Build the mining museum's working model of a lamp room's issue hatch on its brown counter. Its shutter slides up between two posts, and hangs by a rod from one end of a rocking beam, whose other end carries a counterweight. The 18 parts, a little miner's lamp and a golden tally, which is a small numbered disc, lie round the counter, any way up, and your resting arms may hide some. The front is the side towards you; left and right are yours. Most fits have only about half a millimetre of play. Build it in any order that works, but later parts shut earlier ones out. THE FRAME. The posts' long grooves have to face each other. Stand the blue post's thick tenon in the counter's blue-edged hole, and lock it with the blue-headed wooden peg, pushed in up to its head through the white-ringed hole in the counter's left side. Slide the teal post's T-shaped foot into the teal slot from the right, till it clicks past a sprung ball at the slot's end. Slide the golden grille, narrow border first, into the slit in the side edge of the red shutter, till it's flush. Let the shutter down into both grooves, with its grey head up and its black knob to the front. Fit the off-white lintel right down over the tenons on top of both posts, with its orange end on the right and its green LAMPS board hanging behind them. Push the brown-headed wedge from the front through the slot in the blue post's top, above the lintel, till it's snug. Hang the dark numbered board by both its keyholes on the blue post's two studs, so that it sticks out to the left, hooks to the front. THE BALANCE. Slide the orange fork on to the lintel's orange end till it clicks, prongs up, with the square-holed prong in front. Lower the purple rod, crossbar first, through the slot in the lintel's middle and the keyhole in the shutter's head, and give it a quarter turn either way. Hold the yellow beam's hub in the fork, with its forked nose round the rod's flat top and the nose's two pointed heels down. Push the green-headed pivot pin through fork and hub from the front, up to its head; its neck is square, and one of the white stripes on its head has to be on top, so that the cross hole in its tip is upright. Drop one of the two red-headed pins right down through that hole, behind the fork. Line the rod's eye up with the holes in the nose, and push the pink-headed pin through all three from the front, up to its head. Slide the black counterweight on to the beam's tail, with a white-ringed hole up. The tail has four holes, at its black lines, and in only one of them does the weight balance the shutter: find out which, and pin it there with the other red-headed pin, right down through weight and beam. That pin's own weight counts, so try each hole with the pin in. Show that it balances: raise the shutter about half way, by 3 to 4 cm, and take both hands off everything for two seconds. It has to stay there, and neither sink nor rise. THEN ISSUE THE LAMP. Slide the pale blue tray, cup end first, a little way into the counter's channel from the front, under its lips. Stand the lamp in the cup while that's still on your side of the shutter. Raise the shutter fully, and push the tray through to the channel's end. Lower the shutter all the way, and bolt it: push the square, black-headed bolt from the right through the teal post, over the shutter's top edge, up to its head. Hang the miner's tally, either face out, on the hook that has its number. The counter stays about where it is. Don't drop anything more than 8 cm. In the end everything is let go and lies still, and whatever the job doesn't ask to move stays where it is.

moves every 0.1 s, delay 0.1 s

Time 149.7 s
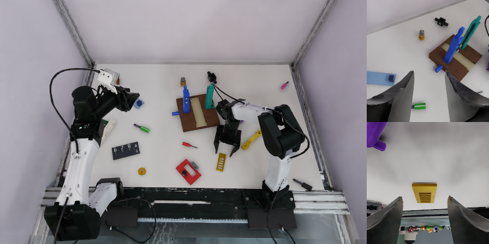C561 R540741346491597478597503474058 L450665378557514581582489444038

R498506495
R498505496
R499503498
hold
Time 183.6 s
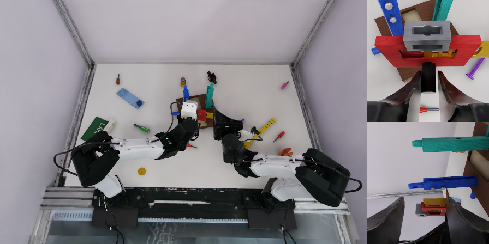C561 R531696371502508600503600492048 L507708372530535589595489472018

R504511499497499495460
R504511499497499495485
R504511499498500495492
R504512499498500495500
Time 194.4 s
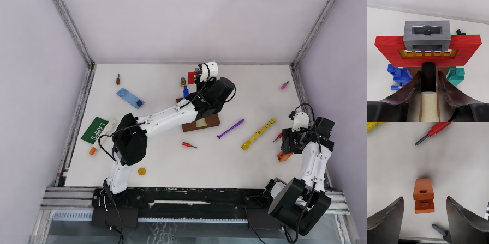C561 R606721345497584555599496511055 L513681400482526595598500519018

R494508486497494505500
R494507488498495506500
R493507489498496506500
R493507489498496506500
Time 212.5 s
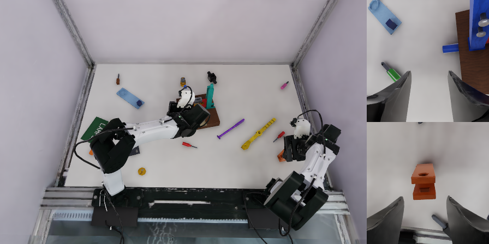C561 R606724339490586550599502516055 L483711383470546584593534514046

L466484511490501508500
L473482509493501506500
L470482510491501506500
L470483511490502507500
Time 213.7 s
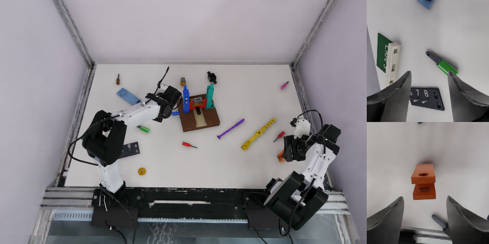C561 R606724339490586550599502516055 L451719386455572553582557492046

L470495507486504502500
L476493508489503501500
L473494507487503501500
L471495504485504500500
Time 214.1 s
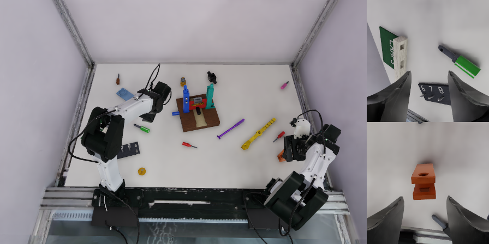C561 R606724339490586550599502516055 L442722385453578541581556484046

L479492505489505500500
L475494503487505498500
L470495500485504497500
L476493503489504497500
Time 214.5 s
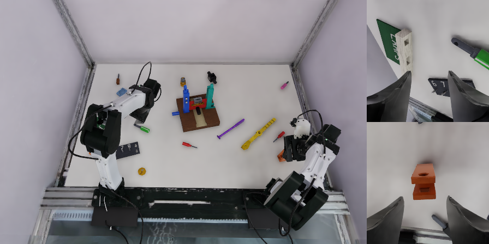C561 R606724339490586550599502516055 L434725383454585527582552474046

L473494500487504496500
L471495497485505494500
L480492501489505495500
L476494498488505493500
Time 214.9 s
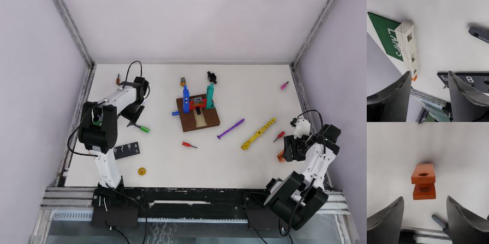C561 R606724339490586550599502516055 L425728380458590511584543467046

L473494493487505491500
L469495489484505488500
L467495487484504486500
L476493492489504489500
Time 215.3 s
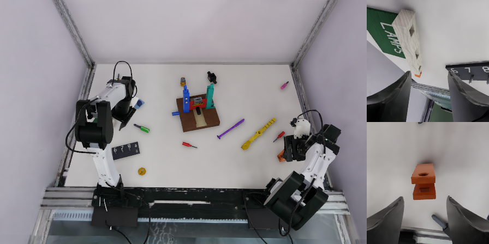C561 R606724339490586550599502516055 L414730375469595492589526462046

L482492493491505489500
L485491494493505489500
L486491496494505489500
L487491498496504491500
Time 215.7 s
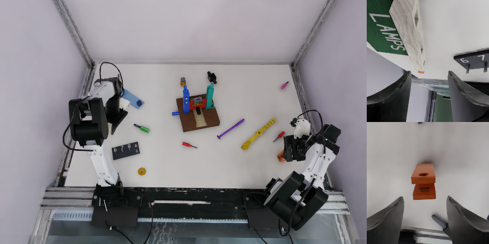C561 R606724339490586550599502516055 L409731371478596482591513460046

L486491499498502493500
L489490502500502495500
L490490504501502496500
L490490505501502497500
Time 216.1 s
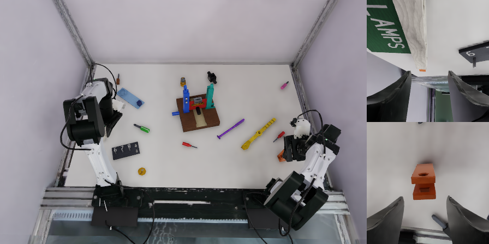C561 R606724339490586550599502516055 L404732367486596475592504462046

L490491505501502497500
L489491505501501497500
L488491504502501497500
L491490506502502498500
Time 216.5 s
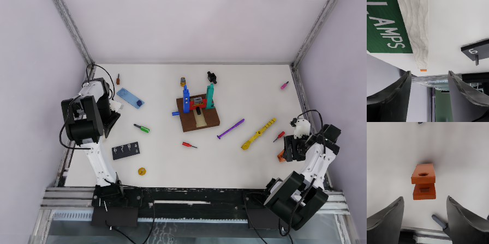C561 R606724339490586550599502516055 L403732367489596473593500463046

L494489507503503499500
L497489508503503500500
L497490509503503500500
L497490509504503500500
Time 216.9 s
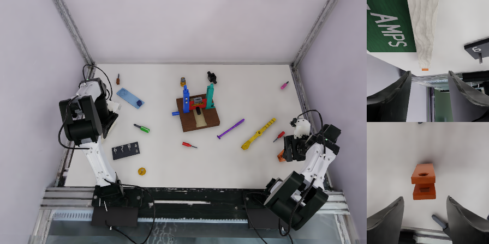C561 R606724339490586550599502516055 L401732366491596472593498464046

L497490509504503501500
L497491508503502501500
L498492505502502501500
L498494503
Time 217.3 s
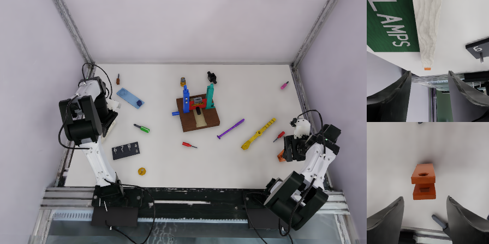C561 R606724339490586550599502516055 L401731368491596474593499463046

L499496500
L499497499
L499498500
L499498500
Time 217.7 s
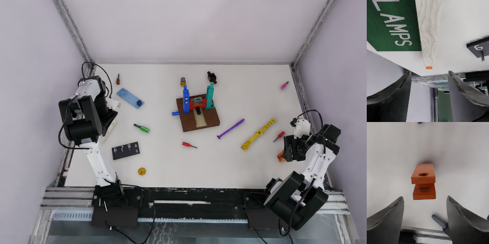C561 R606724339490586550599502516055 L401730368491596474592499462046

L500498500
L500498500
L500498500
hold
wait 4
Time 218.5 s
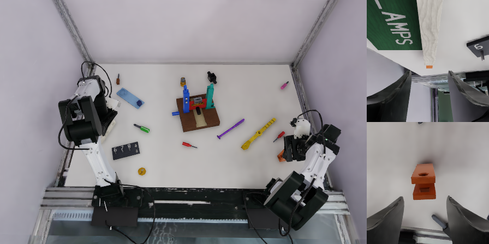C561 R606724339490586550599502516055 L401730368490596475592499462046

hold
L498511502502500500500
L497519504504500501500
L497521505504501501500
L497521504503501501500
L496519503
L497520500501500500500
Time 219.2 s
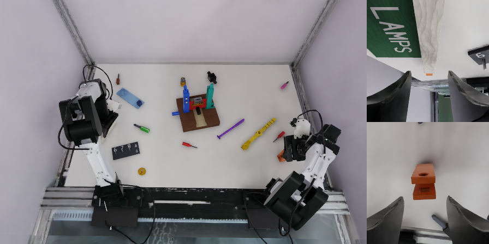C561 R606724339490586550599502516055 L401734368490597477592501461046

L497519498
L497516500
L497516499499500500500
L497516497
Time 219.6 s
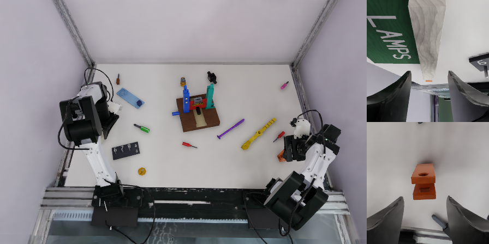C561 R606724339490586550599502516055 L401737368489597478592501461046

L497517495497500499500
L497518493496500499500
L498516495497500499500
L498515496497500499500
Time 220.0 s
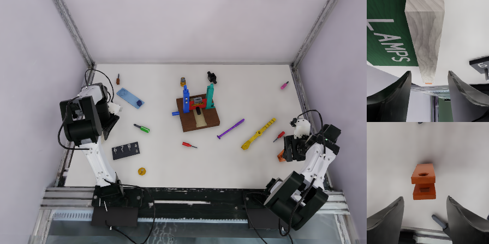C561 R606724339490586550599502516055 L401738367489597478592501461046

L498514496497500499500
L498513497497500499500
L498513497497500499500
L498513497497500499500
L499512497497500499500
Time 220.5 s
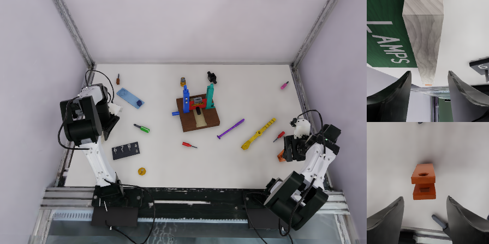C561 R606724339490586550599502516055 L401739367489597478592501461046

L499509497
L499504499
hold
hold
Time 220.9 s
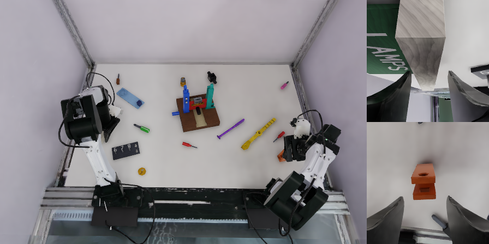C561 R606724339490586550599502516055 L400742366490596475592500461046

hold
hold
L500500500500500500460
L500500500500500500460
L500500500500500500468
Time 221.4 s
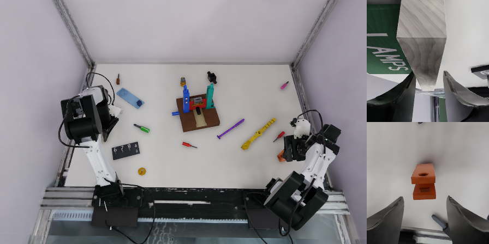C561 R606724339490586550599502516055 L400742366490596476592500461020

L500500500500500500482
L500500500500500500482
L500500500500500500482
L500490498499502500490
L500481495497503499490
L489472494501500501490
L477464494505496504490
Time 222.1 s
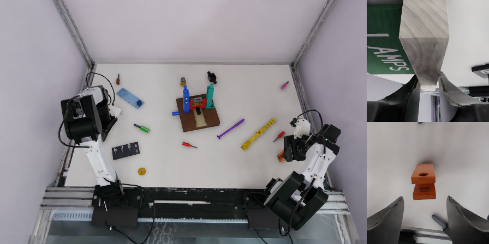C561 R606724339490586550599502516055 L400742365490596474591499460020

L475466503512491508490
L478468512518487512490
L492475526521487514490
L504482537524486514490
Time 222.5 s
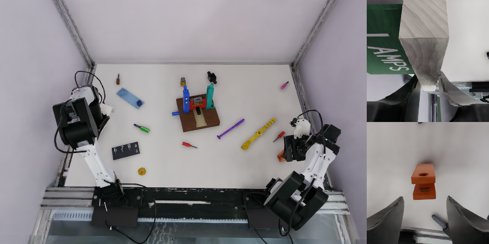C561 R606724339490586550599502516055 L393735364488597480594505468020

L511485544525485513490
L516485548527484512490
L518481551529483510490
L518477553531482509490
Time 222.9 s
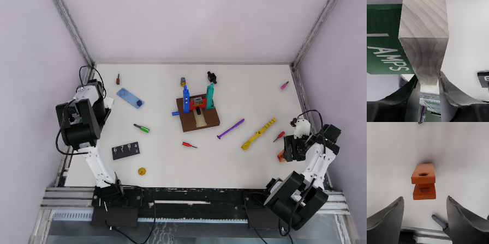C561 R606724339490586550599502516055 L397735375479598497596520482020

L520473554533481507490
L522470556534481506490
L516472546528485505490
L517469546528486503490
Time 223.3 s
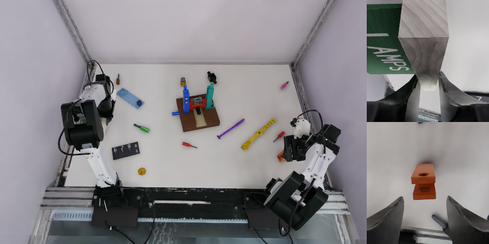C561 R606724339490586550599502516055 L404733386474596513596527500020

L519467548530485502490
L515466543527487502490
L520462548530487501490
L523458551532487499490
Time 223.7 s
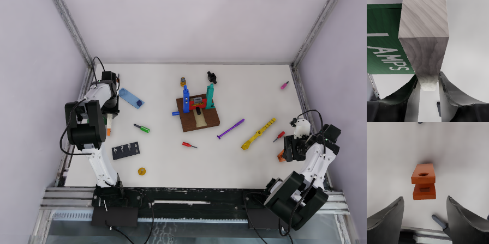C561 R606724339490586550599502516055 L408732392472593523596526512020

L519458547529488499490
L523454549531488498490
L526451551533488497490
L523453545530489497490
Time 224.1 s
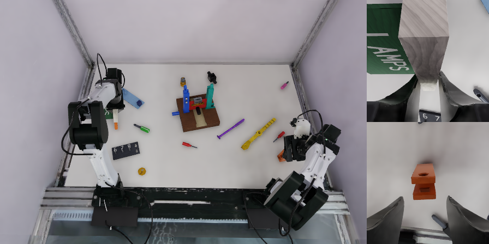C561 R606724339490586550599502516055 L414729399471589534595522524020

L527450547532489495490
L529447548533488493490
L524448545531489494490
L529443546533489492490
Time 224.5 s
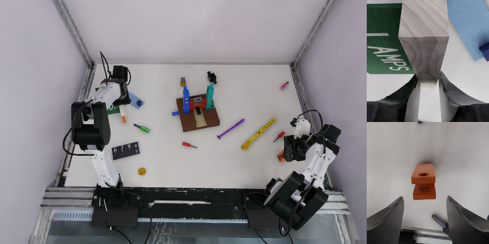C561 R606724339490586550599502516055 L422726406471585545593513534020

L532440546534489491490
L525443540530491492490
L521446536527492493490
L525441537529491491490
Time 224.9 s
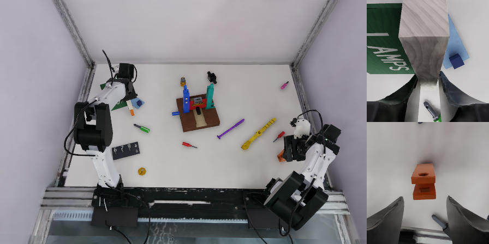C561 R606724339490586550599502516055 L428722411473580554591504540020

L532435541533490488490
L530438537530492490490
L536432538533492487490
L525437532528493489490
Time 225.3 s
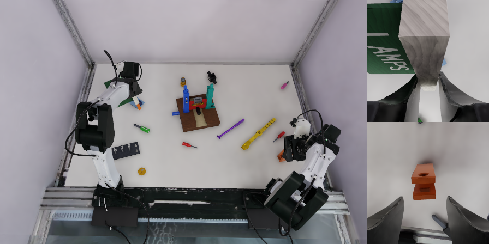C561 R606724339490586550599502516055 L435719416475575561589493545020

L530432534531491487490
L524437529527493489490
L532430531530493486490
L526435527527494488490
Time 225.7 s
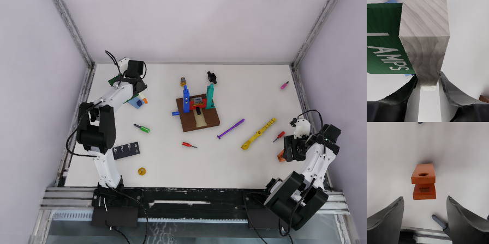C561 R606724339490586550599502516055 L441714420477569568586481548020

L532428529530493485490
L525432525527494487490
L533425526530494484490
L526430522527495486490
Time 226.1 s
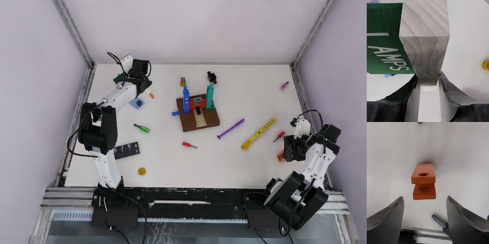C561 R606724339490586550599502516055 L448710424480564575581469549020

L520434520525495489490
L526428521527495486490
L521432519525495487490
L532423520529495482490
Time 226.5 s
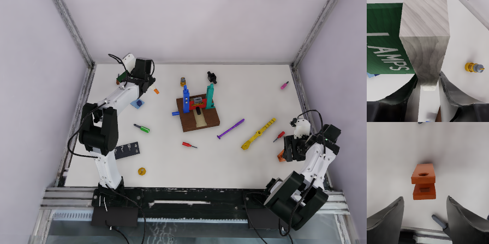C561 R606724339490586550599502516055 L452707425481559578578461549020

L527427517526496485490
L521431516524496487490
L527424516526496484490
L521428515525496486490
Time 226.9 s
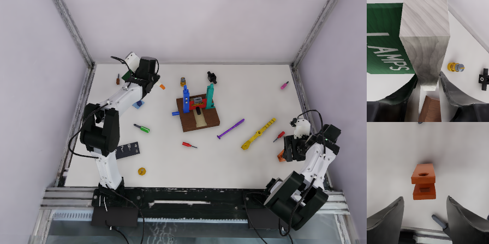C561 R606724339490586550599502516055 L458703427484554582574451547020

L519431513523497487490
L527425511525497483490
L522428510524497485490
L520430510523497486490
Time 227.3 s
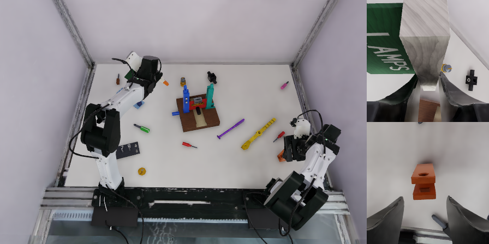C561 R606724339490586550599502516055 L462699429486550586568442545020

L528422509526497483490
L522427509524497484490
L518430508522497486490
L526423506524497482490
